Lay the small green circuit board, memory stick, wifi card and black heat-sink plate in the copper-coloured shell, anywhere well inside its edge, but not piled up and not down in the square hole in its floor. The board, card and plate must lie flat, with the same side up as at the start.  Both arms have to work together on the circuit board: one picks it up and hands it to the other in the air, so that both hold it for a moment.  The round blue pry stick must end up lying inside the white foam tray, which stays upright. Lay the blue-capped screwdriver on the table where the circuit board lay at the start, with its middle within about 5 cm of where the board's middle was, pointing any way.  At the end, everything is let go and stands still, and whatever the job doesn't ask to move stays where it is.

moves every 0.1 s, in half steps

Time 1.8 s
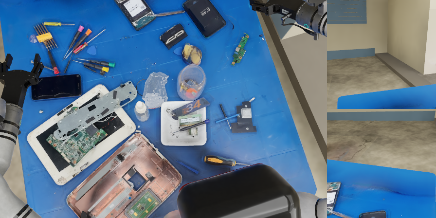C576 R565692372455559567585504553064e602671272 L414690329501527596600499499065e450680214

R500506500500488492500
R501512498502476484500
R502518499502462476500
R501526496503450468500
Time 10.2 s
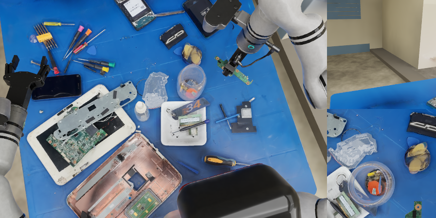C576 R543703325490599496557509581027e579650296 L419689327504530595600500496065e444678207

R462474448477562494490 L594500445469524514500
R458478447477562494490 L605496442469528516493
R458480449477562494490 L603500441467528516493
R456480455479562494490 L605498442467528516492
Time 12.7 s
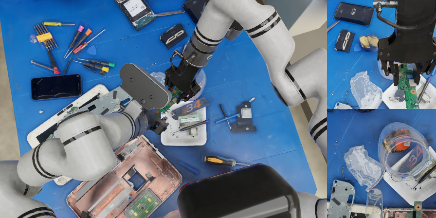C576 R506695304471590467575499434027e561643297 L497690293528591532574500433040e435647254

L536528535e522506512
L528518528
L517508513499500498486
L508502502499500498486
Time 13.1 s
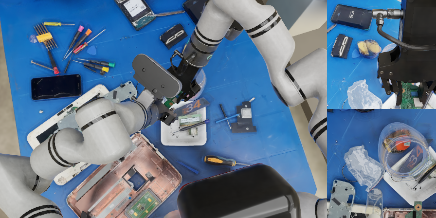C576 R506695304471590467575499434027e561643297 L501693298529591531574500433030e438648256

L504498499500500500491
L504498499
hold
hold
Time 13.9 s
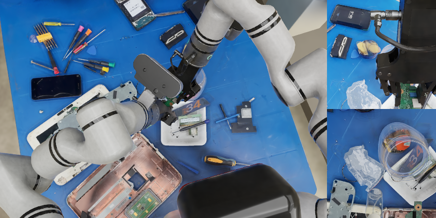C576 R506695304471590467575499434027e561643297 L501693298529591531574499433017e438648256

L500500500500500500492
L500500500500500500492
L500500500500500500492
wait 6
R500500500500500500517
R500500500500500500517
R500500500500500500512
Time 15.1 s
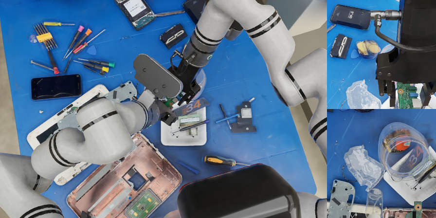C576 R506695304471590467575499434042e561643297 L501693298529591531574499433017e438648256

hold
hold
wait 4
R511482505
R524464511502498501500
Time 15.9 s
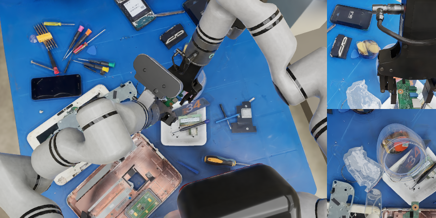C576 R508693305472590467575499434042e562642297 L501693298529591531574499433017e437649254

R530474504509468507500 L482510483503500497490
R530494496512438509500 L466522464505502495490
R535510487512432508500e510480509 L438540439502504492490
R535516485514432508500e517492507 L422550423501506488490
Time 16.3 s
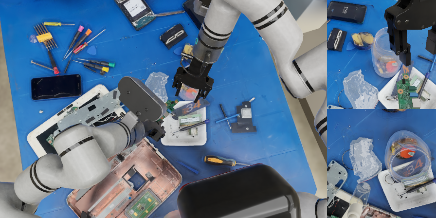C576 R515693304481592465596509472042e564638299 L493699288534588532570499429017e429655239

R535520485514430510500 L412554414501504480490
R535520485514430508500 L415554410502504476490
R536522483514432508495 L418558405507496481490
R532524482514430508495 L424556400514490485490
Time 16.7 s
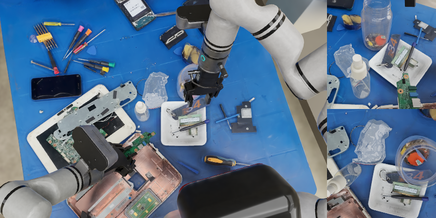C576 R522697301493595469595516526040e567640299 L478710270548580536564496423017e425660194

R529528483512430508495e528502505 L435554391515488492490
R525530484512430508500e531498507 L439556388509484498490
R523530492514432510500 L448554388508488494490
R519534493514430510500 L450554387508494488490
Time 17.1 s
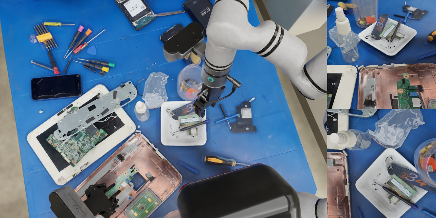C576 R528704298501597477567516573036e572642299 L467721246550574545566502424017e442653162

R515538492514430508500 L458556410505494489490
R509538490514430508500e525506501 L472556434503494490490
R506542493514430510495e527504501 L487548472502496494490
R505542497514432510495 L496540493
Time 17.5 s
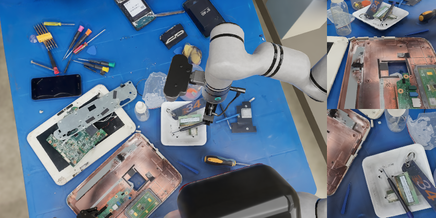C576 R530712297504599490518510598033e576644299 L462733235552571547567500426017e449653158

R503542497514434510500 L503524503
R499542496514432510500 L499512502
R501534496511450507500 L501504502500500500517
R501522498507468504500 L499502502500500500517
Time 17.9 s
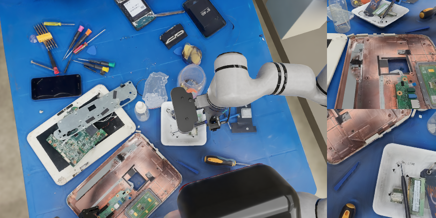C576 R530720296501600498479502598032e581647298 L462735235552571547567500426020e449654159

R500510500503484503500 L499502502500500500513
hold
hold
hold
hold
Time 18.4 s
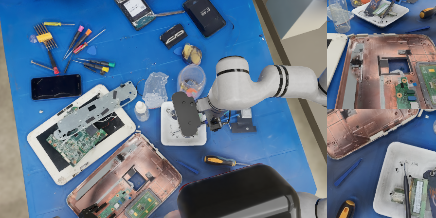C576 R530721296500600500472500596032e581648297 L462735235552571547567500426033e448654159

R481514495500498500487 L491474495
R463530490500498500487 L480446490
R461550485500498500492 L470432540494520513500
R466564487 L474430588485540523500
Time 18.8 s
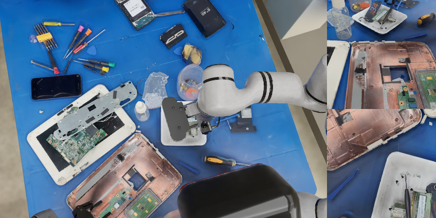C576 R524729295500600501471499596019e577651296 L459725240554575539562497421033e440650162

R482552491 L477440593494542523500
R493538494 L480462565497532518500
R499522498 L490482530497516510500
R499512496 L498494508499506504500
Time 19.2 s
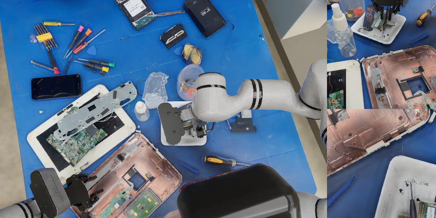C576 R523735294500600500471500596019e575654294 L456718252552580529547501412033e423649177

R501506498500498500493 L500502494
R502506499500500500493
R501504498500500500492
R501502498498500499495
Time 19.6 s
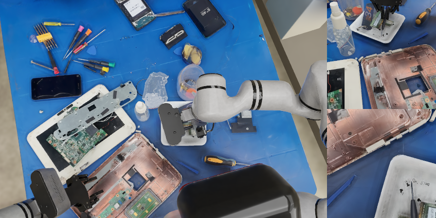C576 R523736294500600500471500596009e575655293 L456718251552581528547500412033e423649177

R499502498498500499489
R498502499500500500491
R498500499500500500494
R500500500500500500494
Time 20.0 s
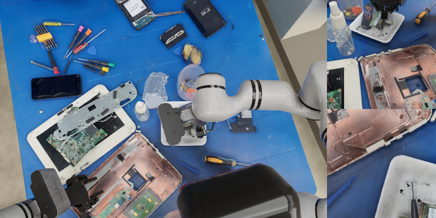C576 R523736294500600500471500596006e575655293 L456718251552581528547500412033e423649177

R501500498500500500494
hold
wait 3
R500476500
R500452500
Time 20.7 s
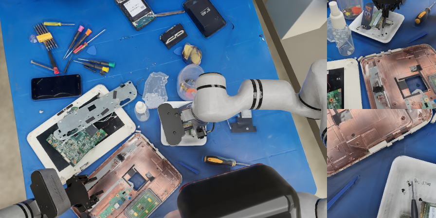C576 R523733293500600500471500596006e577654294 L456718251552581528547500412033e423649177

R535442516501500502494
R575444529503500505494
R608464546503502505494
R617482551502502507494
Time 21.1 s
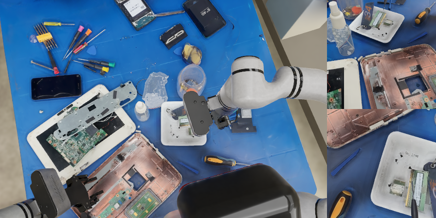C576 R537724299495600501469498595006e592649295 L456718251552581528547500412033e423649177

R610494569504504507494
R597498585504504507494
R569504604504506509494
R549510615502506509494
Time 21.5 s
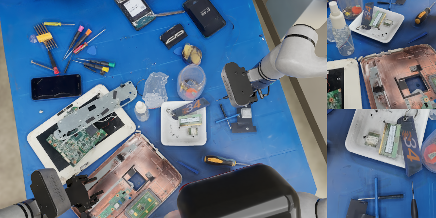C576 R555724318489599503470494595006e609645291 L456718251552581528547500412033e423650178

R532514619502504509494 L519500514501504502500
R523514620504504509494e471500515 L536502528501508504500
R517514619504504509494 L564502555504514507505
R517516612502504509494 L584506571506520510505
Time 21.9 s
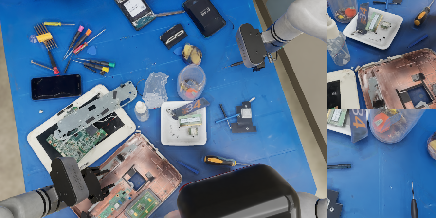C576 R562728343484599505472491596006e603644295 L466719257550583523541501409036e421653187

R507530581502502507494 L596502580509524511507
R497546549 L596502582509524511505
R493548517 L598502581508524510506
R488536505 L599504579506524510500
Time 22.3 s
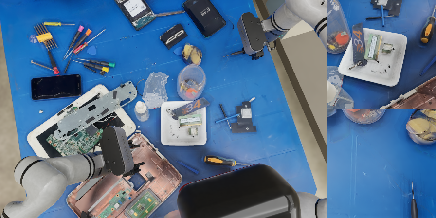C576 R563737352482598506473490596006e592644298 L485721273546587519525508404043e422661213

R492520500 L597506578506524510506
R494510500 L595508576506524510500
R497502503501500502514 L574504556504518507500
R498500501499500502514 L554502538503512503500
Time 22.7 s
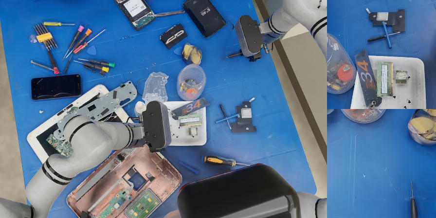C576 R562739352481598505473490596013e590645298 L501723286543589515511512401048e431663235

R499498502500500500511 L524504517501506502500
R498498501 L511500505
hold
hold
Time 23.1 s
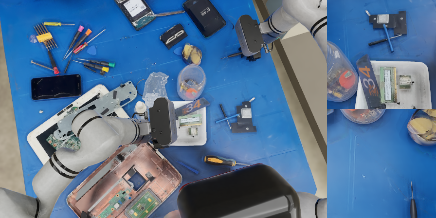C576 R562739352481598506473489596019e590645298 L503723288542589515509512401048e433663239

hold
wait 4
R500476500 L522504510498500493489
R500454500 L544506520495500488489
R512446464498506499500 L581506537491502479493
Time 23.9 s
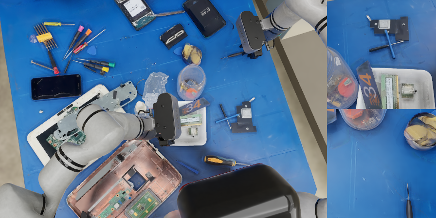C576 R561732351481598506474489596019e595644297 L509725290547588511509508401039e437663241

R523446423496514499500 L605508547489502472500
R543464396493514496500 L599506546491500473500
R545474390493516494500 L584506535492500477500
R538476390493516496500 L549516524497500487500
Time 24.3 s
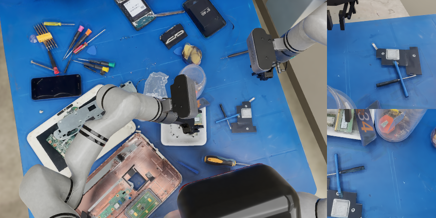C576 R566724329483599503486494599019e615644288 L526729297560580505508500400038e448665248

R535476394493516496500 L525522513
R528482421495512496500 L506522508
R519488445497506497500e527508470 L499522504e495496503
R509494475e511510482 L494518500e489494501
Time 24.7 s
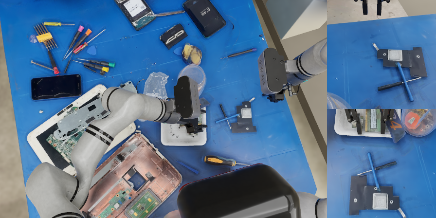C576 R571721315486599501494498600019e623644281 L528733298561579505508500400038e450665249

R503500490 L489512501
L488508499
L486510496
L486510496
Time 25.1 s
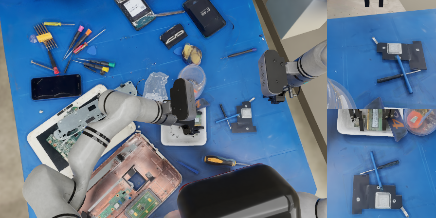C576 R571721314486599501494498600019e623645280 L525736297561579505508500400038e449666248

L488508497
L491504502e487490503
L496500505e489488509
L495498509500498500494
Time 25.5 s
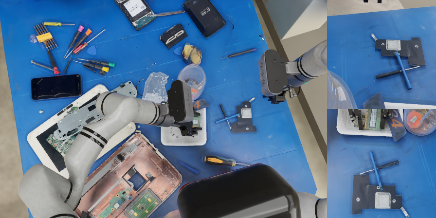C576 R571721314486599501494498600019e623645280 L524737297561579505508500400037e447665248

L498500506500498500494
L499500502500500500483
L499500502500500500486
L499498502500500500492
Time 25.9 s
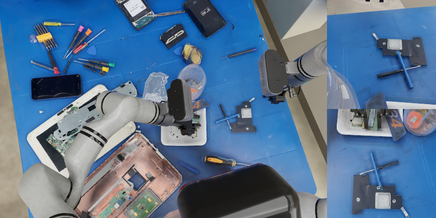C576 R571721314486599501494498600019e623645280 L524737297561579505509500400020e447664248

hold
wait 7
L499498502
L499494502
L500490492500506506500
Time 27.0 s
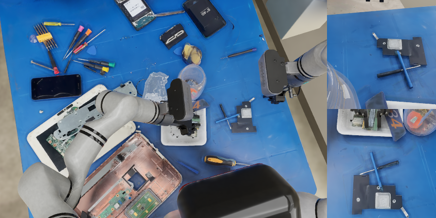C576 R571721314486599501494498600019e623645280 L524736297561579504508499400019e448664249

L503486482501512513500
L504498464502522523487
L501510452503530534487
L501516467502524523493
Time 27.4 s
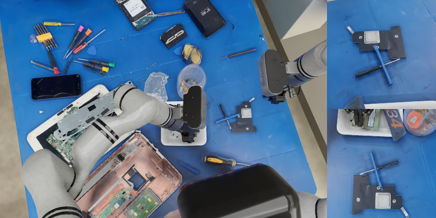C576 R571721314486599501494498600019e623645280 L524736290546588497494500400003e449660254

L504516485502512509500
L498516493e500492506
L502508494e496490507
L495504503
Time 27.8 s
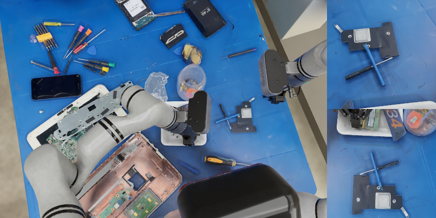C576 R571721314486599501494498600019e623645280 L524738289544590496490500400002e450658255

L489504501
L487504501
L485504500
L486502498
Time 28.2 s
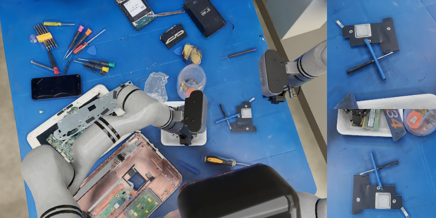C576 R571721314486599501494498600019e623645280 L522739289544590496490500400002e449658255

L485502500
L488500499
L490500499
L494498498
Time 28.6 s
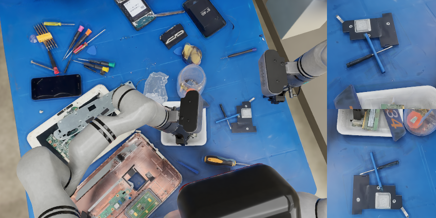C576 R571721314486599501494498600019e623645280 L519739289544590496490500400002e447658254

L496494499
L500488500
L501484502
L512478516501500498540
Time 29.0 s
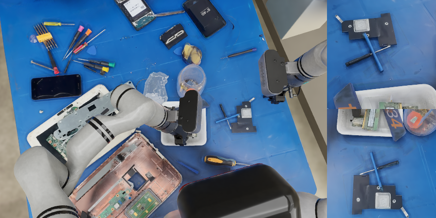C576 R571721314486599501494498600019e623645280 L519737289543590495490500400008e447657255

L522474527501500498540
L527482530500500500530
L529492529501500498511
L522496518
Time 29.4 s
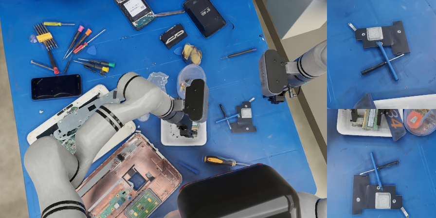C576 R571721314486599501494498600019e623645280 L522735295543590495490500400044e452654259

L514496508
L509496505e502490507
L507496504e500490506
hold
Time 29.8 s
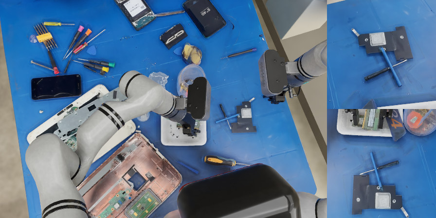C576 R571721314486599501494498600019e623645280 L524734295544590496491500400044e453653260

hold
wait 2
L499506498
L499510498
L497512497
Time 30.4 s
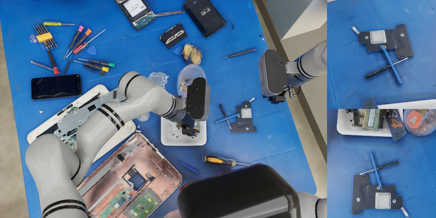C576 R571721314486599501494498600019e623645280 L523735295544590496491500400044e453654260

L499514498
L499512498
L501508498
L501508498
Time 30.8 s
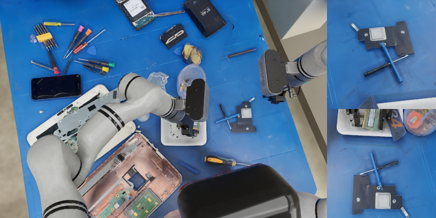C576 R571721314486599501494498600019e623645280 L523737295544590496491500400044e453654259

L501508498
L501506498
L501506498
L501506498e501492504
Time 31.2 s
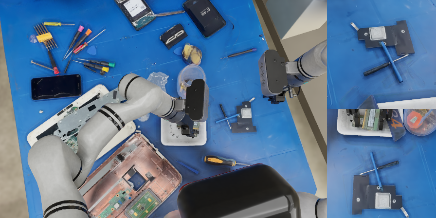C576 R571721314486599501494498600019e623645280 L523738295544590496491500400044e453655259

L501506498e501492504
L496506499
L496506499
L496506499
L496506499
L496506499
L496506499
L497506497
L497506497
L496506499
L496506499
L497506497
L494504498
L490504497
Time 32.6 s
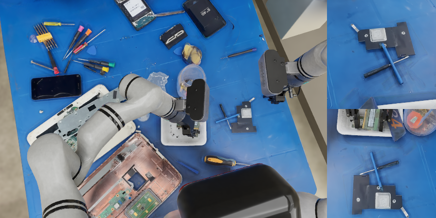C576 R571721314486599501494498600019e623645280 L524738295545589496491500400044e453654260

L486504498
L482504497
L478504496
L476504496
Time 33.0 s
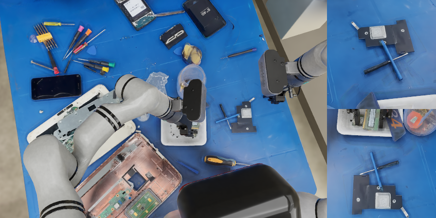C576 R571721314486599501494498600019e623645280 L522737295545589496491500400044e451654259

L478504496
L480504497
L486502496
L490500497
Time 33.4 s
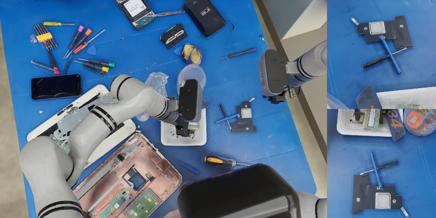C576 R571721314486599501494498600019e623645280 L519737295545589496491500400044e450653259

L495496496
L501492498
L513494499
L520496501
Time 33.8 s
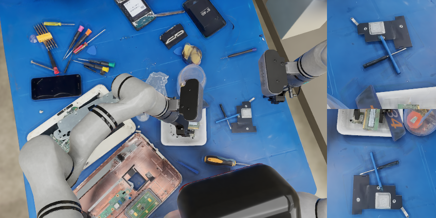C576 R571721314486599501494498600019e623645280 L520737295544590496491500400044e450653259

L520498501
L514500502
L508500500
L504500499
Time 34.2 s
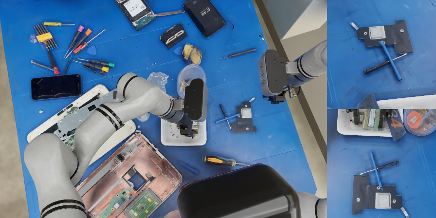C576 R571721314486599501494498600019e623645280 L522737295544590496491500400044e452653260

hold
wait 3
L506496500502498494500
L508492500503496488500
L506492502505490481500
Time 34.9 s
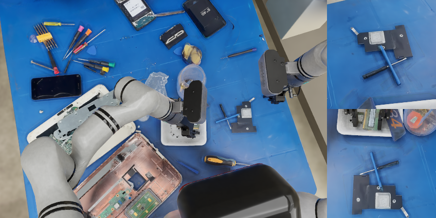C576 R571721314486599501494498600019e623645280 L524736295549587498492502400044e449655257

L505492504507486475500
L503496505506486479500
L501498504504490485500
L503500505505494491500
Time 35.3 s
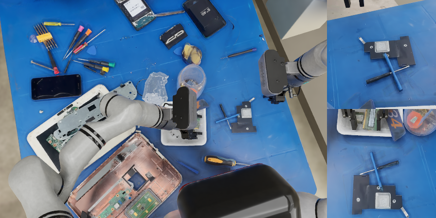C576 R571721314486599501494498600019e623645280 L525736294560580505499507400044e444660250

L500504506
L499506504
L498508501
L495506503
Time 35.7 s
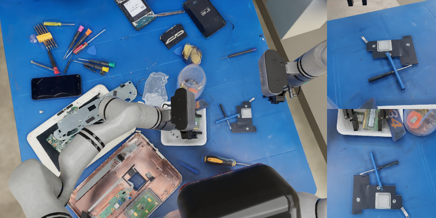C576 R571721314486599501494498600019e623645280 L525737295560579506501507400044e443661249

L493502502
L491500502
L487500503
L487502503
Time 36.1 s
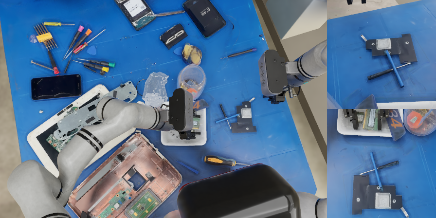C576 R571721314486599501494498600019e623645280 L524738295561579506500508400044e443661248

L489504503
L491504504
L492502506
L492502506
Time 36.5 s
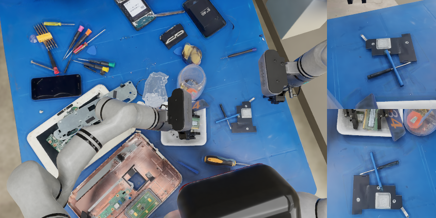C576 R571721314486599501494498600019e623645280 L523738295561579506501507400044e442661248

L493502504
L493502502
L493502504
L493502502
L495502503
L495502503
L496502501
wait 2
L499502504499500502493
L498504506499500502493
